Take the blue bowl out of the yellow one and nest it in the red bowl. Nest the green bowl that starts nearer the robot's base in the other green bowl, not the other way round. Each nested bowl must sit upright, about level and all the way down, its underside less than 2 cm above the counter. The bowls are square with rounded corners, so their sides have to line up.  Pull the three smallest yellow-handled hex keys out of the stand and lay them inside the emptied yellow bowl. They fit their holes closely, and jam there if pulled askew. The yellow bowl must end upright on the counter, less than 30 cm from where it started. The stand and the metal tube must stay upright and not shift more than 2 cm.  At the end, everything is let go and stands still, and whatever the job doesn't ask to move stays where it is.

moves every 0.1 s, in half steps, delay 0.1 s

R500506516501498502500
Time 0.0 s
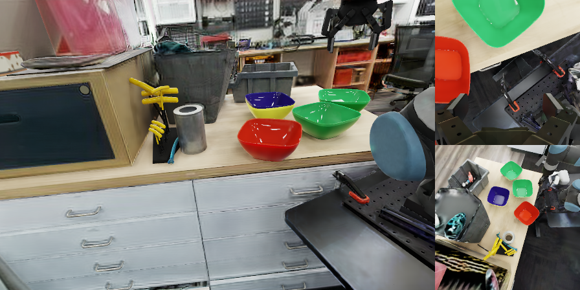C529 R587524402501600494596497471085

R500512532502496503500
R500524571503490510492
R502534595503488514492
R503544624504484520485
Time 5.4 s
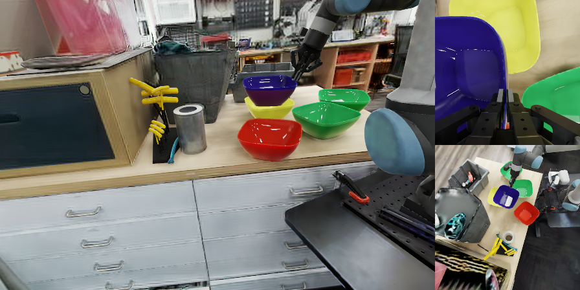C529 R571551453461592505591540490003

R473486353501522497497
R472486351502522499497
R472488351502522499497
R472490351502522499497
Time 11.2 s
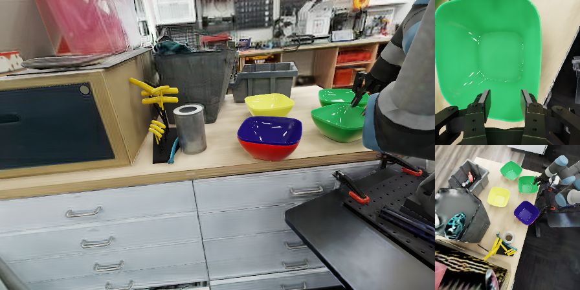C529 R613568409486593534536537414035

R566512463
R548520476
R518540499
R502554512
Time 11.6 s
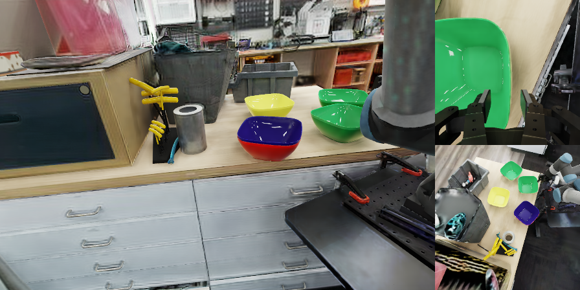C529 R621573406486593535536538414035

R490552519
R493540513
R497518506500500500465
R497508502500500500465
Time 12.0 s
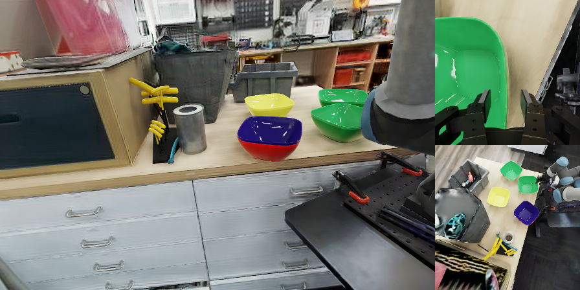C529 R620579408486593535535538414026

R498500501500500500466
R498500501500498500482
hold
hold
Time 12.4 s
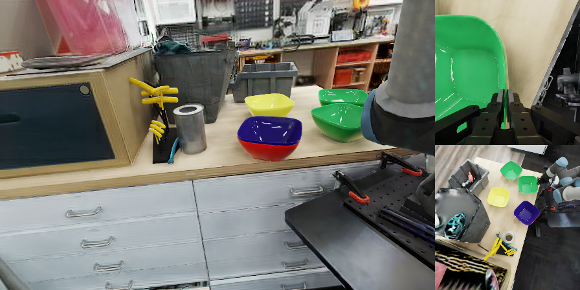C529 R620579408486593535536537415003

hold
hold
R501482502500502500497
R501466502
R501424502500508500497
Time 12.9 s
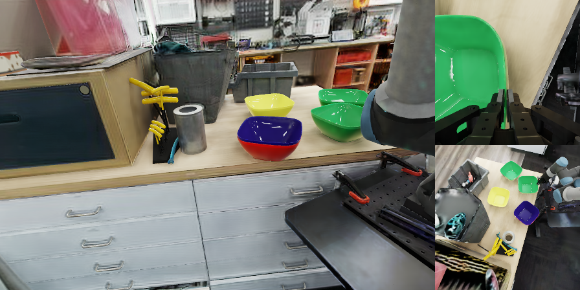C529 R620575408486593534535537414003

R500396500500510500497
R503376517502518499497
R504380532500522500497
R509410570500534500497
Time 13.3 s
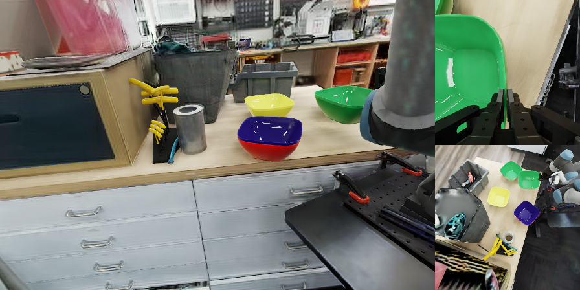C529 R620554412490593536524538411003

R512436596500542500497
R514474629500552500497
R515486643500556500497
R515500652498558501497
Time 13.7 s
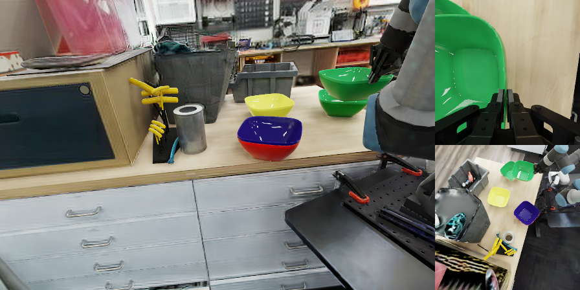C529 R623549435502593537494538407003

R515498652500558500497
R515514638500550500497
R513528623500542500497
R510538579500524500497
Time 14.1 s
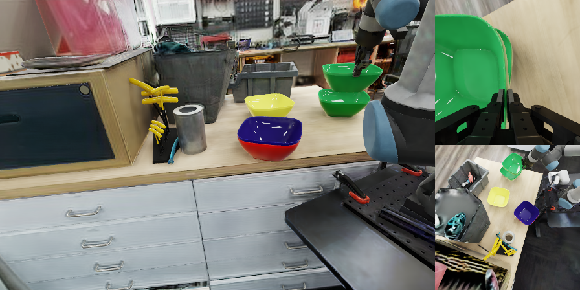C529 R625551457512593535469537413003

R507536549500512500497
R503522514
R502510508
hold
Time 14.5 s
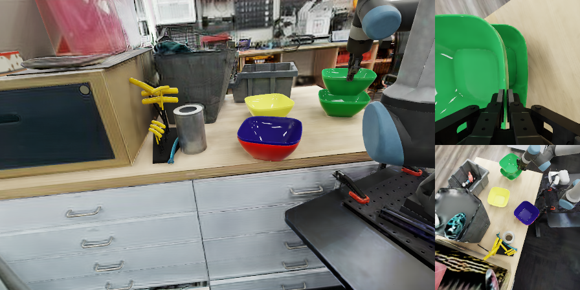C529 R626556463514593534464537414003

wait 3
R501520497500498500497
R499540494500496500497
R499576494
R500594496
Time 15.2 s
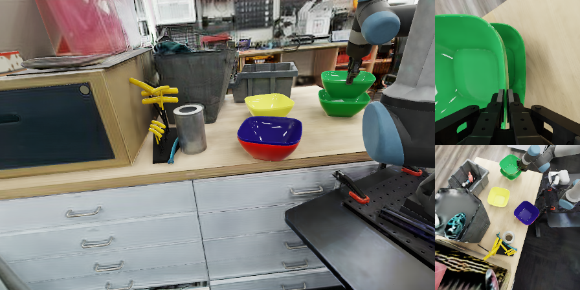C529 R626564462513593535466537414003

R503586496
R502562495
R501530497500498500532
R501516497500498500532
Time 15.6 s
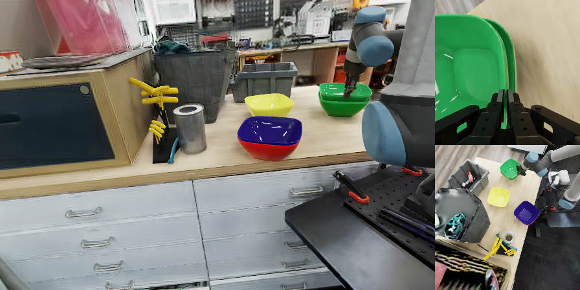C529 R626574462513593535467538414010

R501504497500500500532
R503504496498500501519
R501504497498500501506
R501504497
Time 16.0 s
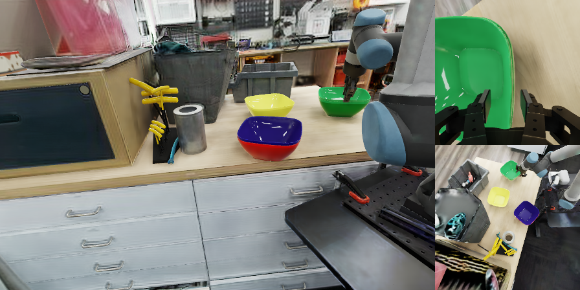C529 R626574462513593535467537413035

hold
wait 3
R499484494
R496470489
R475442475
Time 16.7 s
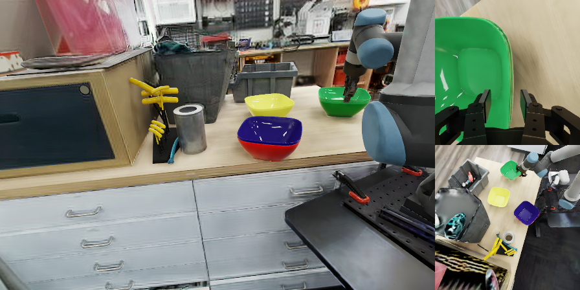C529 R625572461513593535467537413035

R456426465498502501500
R415434458497504506500
R388454459494506510500
R362474462493508513500
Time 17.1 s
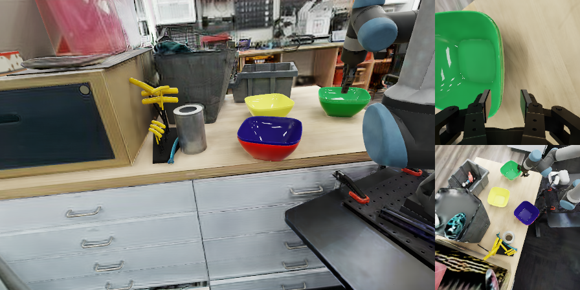C529 R613562454510594532463534413035

R356478463493508513500
R352484463493508513500
R352482463493508513500
R349482463493508513495
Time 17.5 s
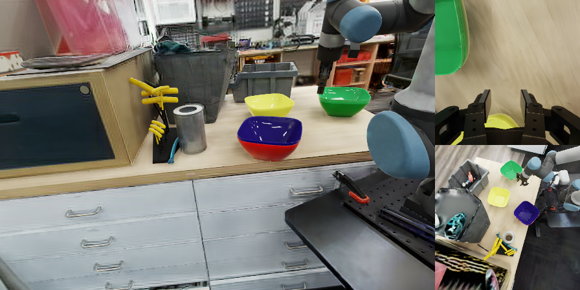C529 R583559446503596526455525414035

R349482463493508513495
R349484463493506516494
R349484463493508516500
R349484463493508516500
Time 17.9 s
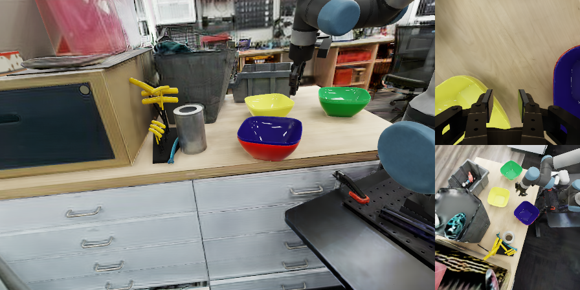C529 R556556439496598522449517415029

R349484463493508513500
R349484463493506513500
R349484463492506514500
R350486460492508514500
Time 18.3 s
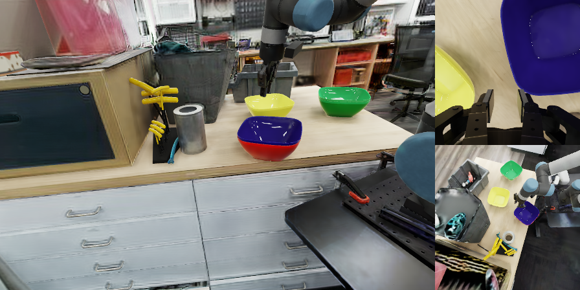C529 R529554432488598517444508417029

R350486460492508514500
R348486461492508514500
R349486463492508514500
R348486461492508514494
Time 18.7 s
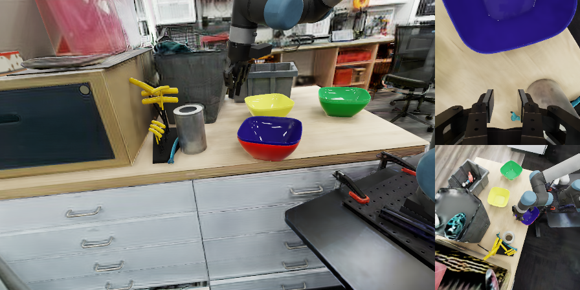C529 R501551425481597513439499420028

R350486460492508514494
R350484460492506514494
R350484460492508514500
R352490461493506513500
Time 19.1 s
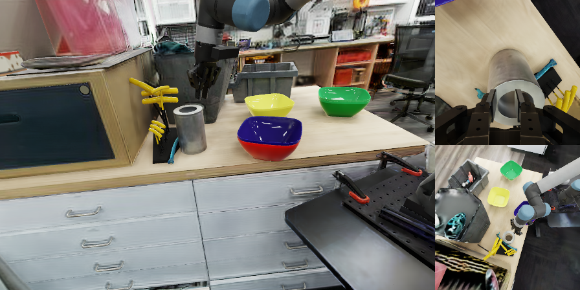C529 R474549419473596509436489424022

R353496462493508513500
R379526471494504510500
R398550481496504509500
R441558492
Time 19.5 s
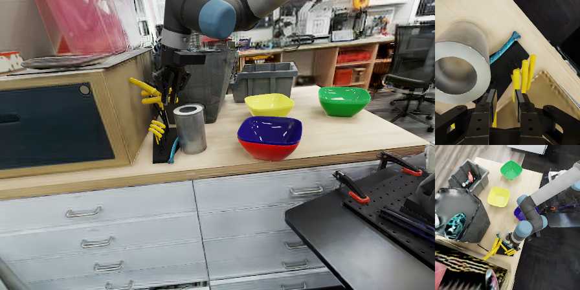C529 R454554414468594507435483426022

R462546498
R487524501
R490510499
R495498498
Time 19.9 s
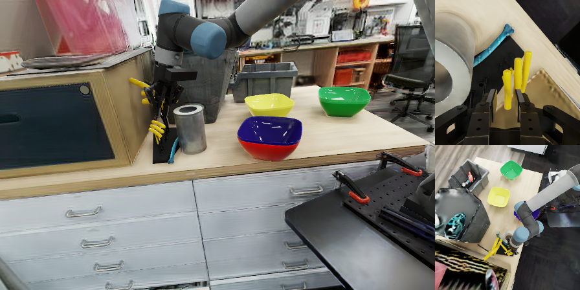C529 R451559414467594507434483426022

R496498497
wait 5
R494516501
R489532504500498500500
R487542505
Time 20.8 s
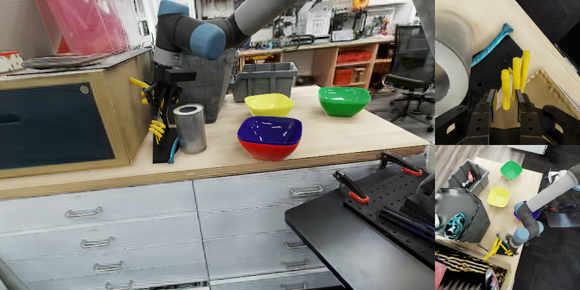C529 R449562414467594507435483426022

R487538505
R492524502
R496510500
R499500498500500500478
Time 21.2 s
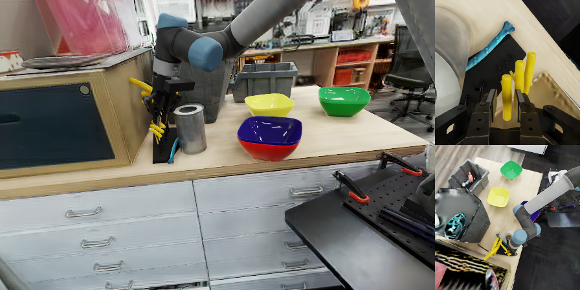C529 R448566415467594507435483426022

R499500498500500500478
R500502500500500500480
R500502500500500500490
R500502500500500500490
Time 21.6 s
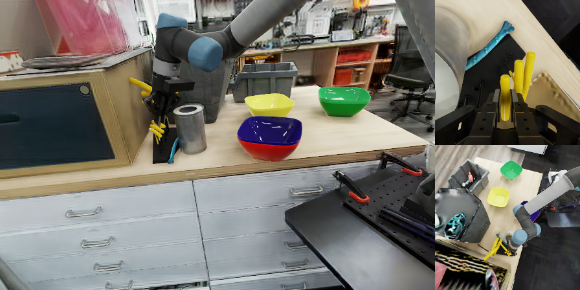C529 R448566415467594507435483426011

R502502499499500498490
R502488499
R502476499
R500478500
R498486501
R498492501
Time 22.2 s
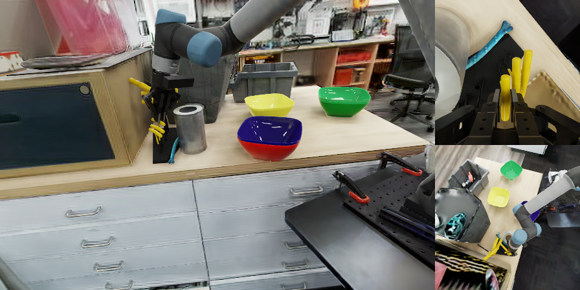C529 R448564415468594506435483426011

R500494500
R500494500
R500494500
R500494500
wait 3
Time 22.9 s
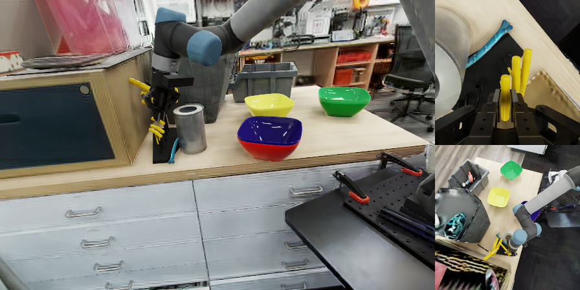C529 R448563415467594506435483426011

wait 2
R500486500
R500472500
R500460500
R500460500
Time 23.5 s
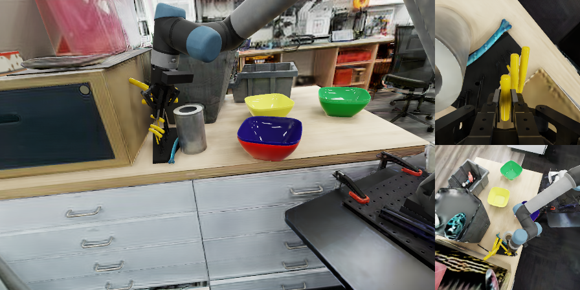C529 R448559414468594506435483426011

R510464492
R519468485
R539452467
R551434456500498500490
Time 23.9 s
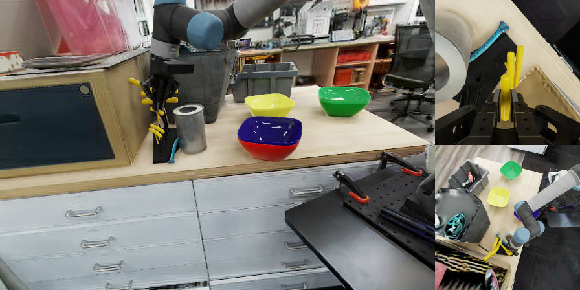C529 R453550411467594507435483426011

R545404461503492494490
R529386475505486488490
R522386499506480483490
R527398512508476482490
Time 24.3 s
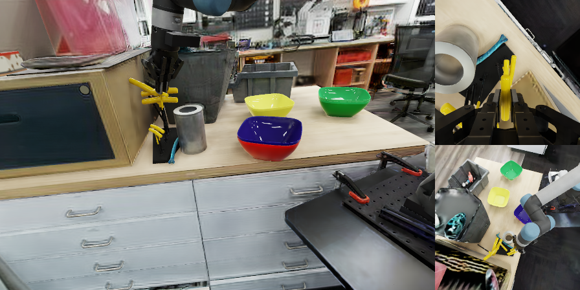C529 R458533407473596507440488421011

R556430542510468476490
R583452564513464470490
R611482585513460465490
R618496590515458464490
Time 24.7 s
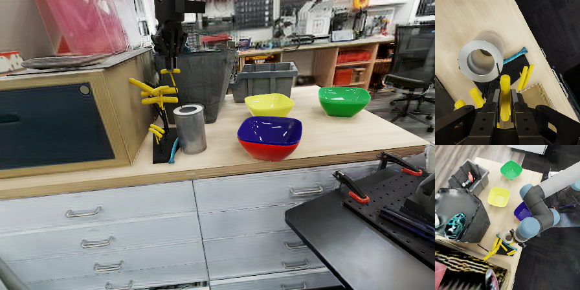C529 R474523418491599510461506408011

R624508596515456464490
R624510596515456464490
R626510595514458463490
R626510595514458463490
